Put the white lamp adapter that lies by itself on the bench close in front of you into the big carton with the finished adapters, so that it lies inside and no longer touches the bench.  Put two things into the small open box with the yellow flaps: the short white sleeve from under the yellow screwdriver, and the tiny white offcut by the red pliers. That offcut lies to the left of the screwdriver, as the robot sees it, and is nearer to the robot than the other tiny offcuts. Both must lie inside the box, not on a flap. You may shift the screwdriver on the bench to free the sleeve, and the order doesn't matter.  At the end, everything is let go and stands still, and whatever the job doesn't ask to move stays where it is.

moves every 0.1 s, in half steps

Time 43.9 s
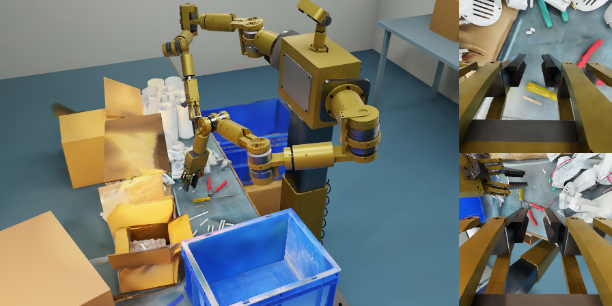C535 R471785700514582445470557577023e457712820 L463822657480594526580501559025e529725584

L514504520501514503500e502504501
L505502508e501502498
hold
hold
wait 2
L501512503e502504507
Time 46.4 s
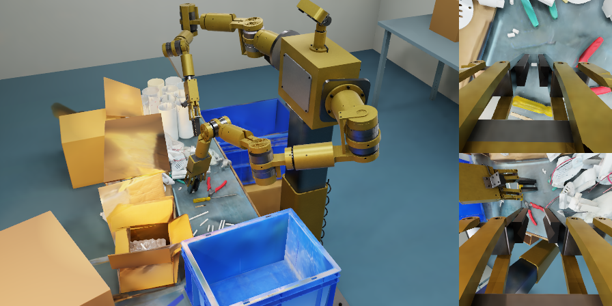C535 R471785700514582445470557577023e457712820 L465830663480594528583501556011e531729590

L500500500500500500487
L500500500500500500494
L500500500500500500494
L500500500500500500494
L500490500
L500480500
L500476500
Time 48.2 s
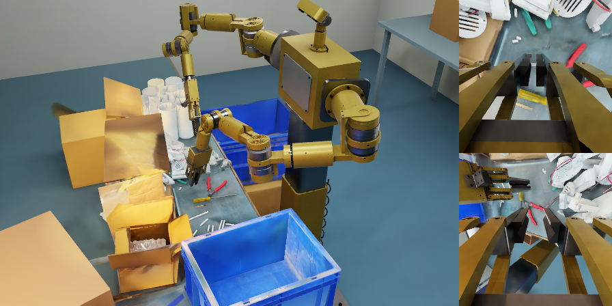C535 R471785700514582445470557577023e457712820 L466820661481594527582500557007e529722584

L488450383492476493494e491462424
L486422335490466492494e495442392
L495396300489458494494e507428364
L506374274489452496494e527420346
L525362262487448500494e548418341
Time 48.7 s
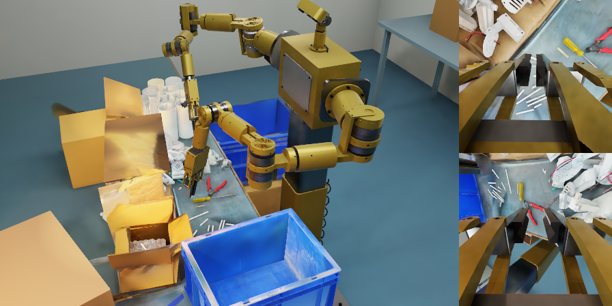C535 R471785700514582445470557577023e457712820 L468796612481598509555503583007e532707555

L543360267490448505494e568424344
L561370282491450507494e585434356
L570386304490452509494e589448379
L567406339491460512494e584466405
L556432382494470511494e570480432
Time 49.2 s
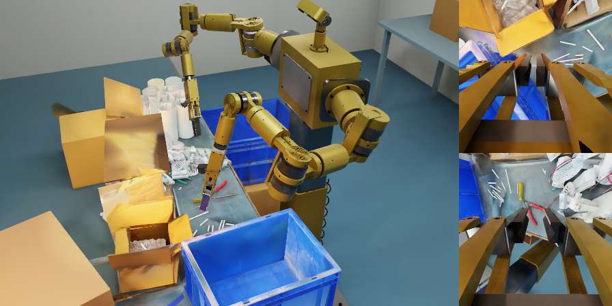C535 R471785700514582445470557577023e457712820 L485768562475596491515513598007e550693524

L534462431498482506494e542488462
L512484474499494502494e516494487
L502496494
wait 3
L495502502e497500501
L484508509503498499494e491502507
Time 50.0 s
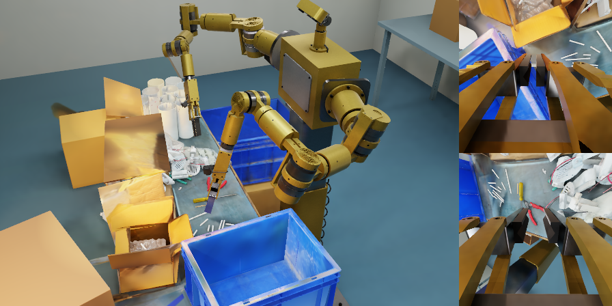C535 R471785700514582445470557577023e457712820 L487764557474596489509514599007e554692520

L470518517507496498494e482506515
L456528522510492497494e475508523
L444536524510490495494e467510533
L431544526510490495494e460514539
L421552524511490498494e458520544
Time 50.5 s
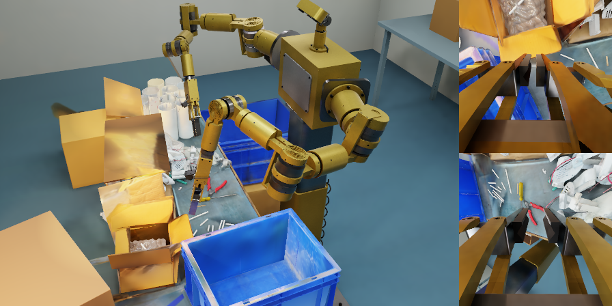C535 R471785700514582445470557577023e457712820 L472772563477597497501503600007e547694527

L415558518511486500494e459524547
L414564509506484500494e457526554
L412564502503486503494e458530557
L413564494502486505494e462532556
L416562486502486507494e466534558
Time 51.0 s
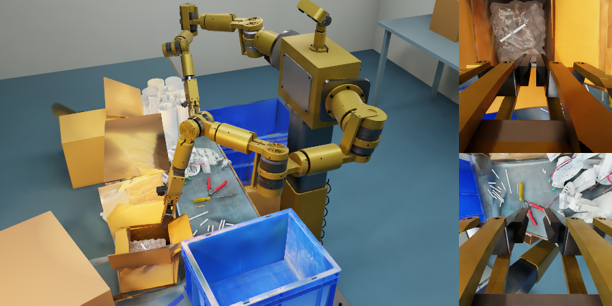C535 R471785700514582445470557577023e457712820 L447788562472596499488498599007e537701541

L421558477499486508494e470534557
L433552473495488509494e476534555
L442542472493490508494e479532552
L452534474495492509494e483528545
L461526477495492509494e489524534
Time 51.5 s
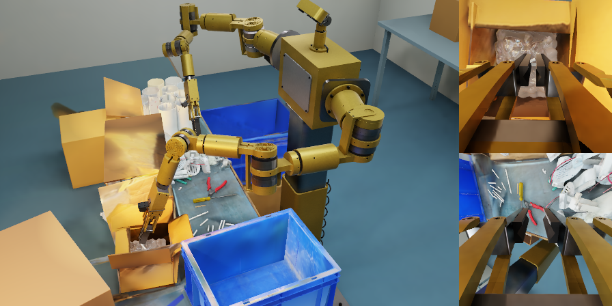C535 R471785700514582445470557577023e457712820 L430798555464593492478500598007e531709554

L475520480496494505494e492518529
L486510491e494510521
L494504498e497504509
hold
hold
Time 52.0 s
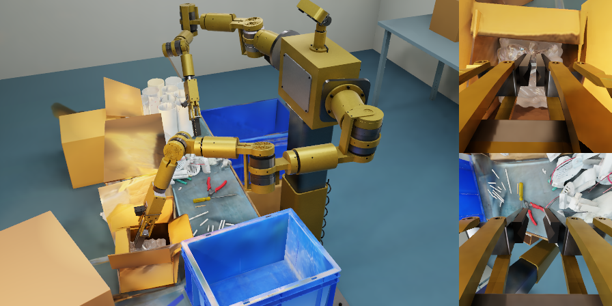C535 R471785700514582445470557577023e457712820 L427800553463592490476501597007e530711558

hold
hold
L500500500497500501515
L500500500499500502515
L501500503500502500512
hold
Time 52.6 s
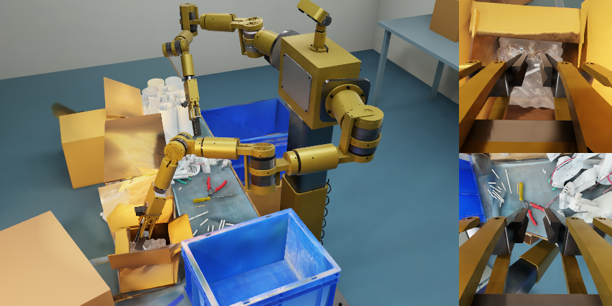C535 R471785700514582445470557577023e457712820 L427800553462592489476501597020e530711557

hold
hold
hold
hold
hold
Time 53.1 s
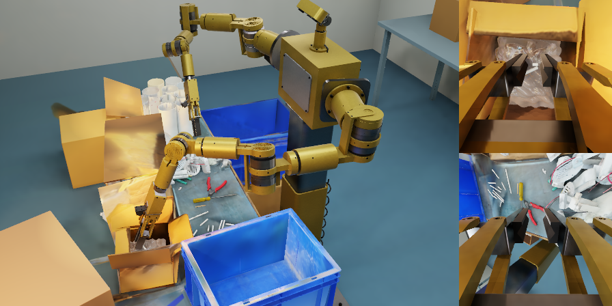C535 R471785700514582445470557577023e457712820 L427800553462592490477501597020e530710557

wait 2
L505488504e501492496
L517452513503500497500e506470479
L529410519e514444462
L536376518e523428442
L544368508e531426439
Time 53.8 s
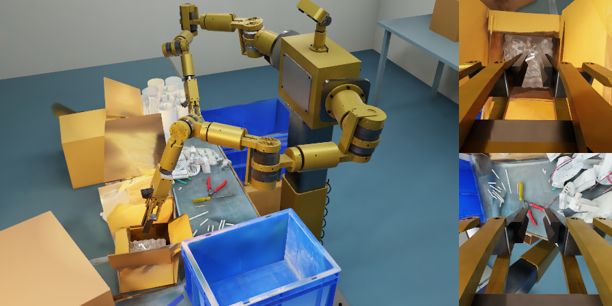C535 R471785700514582445470557577023e457712820 L436782557465593491476501597020e533701549

L543382499498500506500e532438448
L527420495e524460464
L511466498e509482486
L501492498
hold
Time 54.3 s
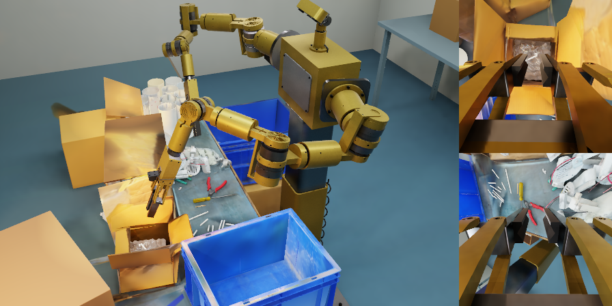C535 R471785700514582445470557577023e457712820 L440768557462592490476501597020e538692542

hold
hold
hold
hold
hold
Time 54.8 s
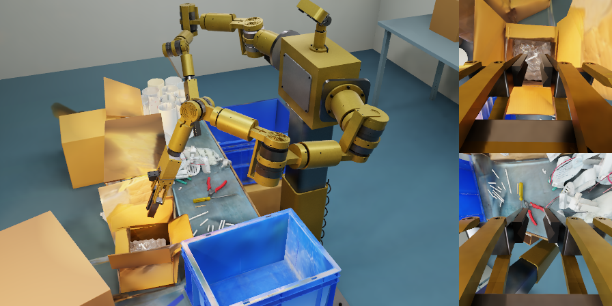C535 R471785700514582445470557577023e457712820 L440768557462592490476501597020e538692542

hold
hold
hold
hold
hold
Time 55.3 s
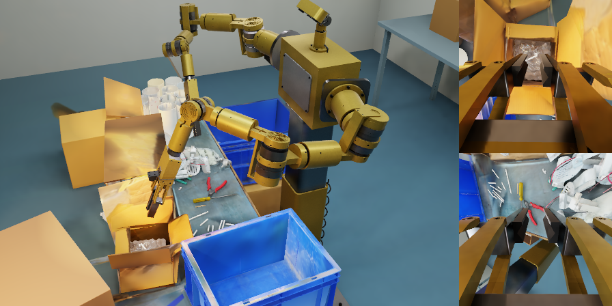C535 R471785700514582445470557577023e457712820 L440768557462592490476501597020e538692542

done
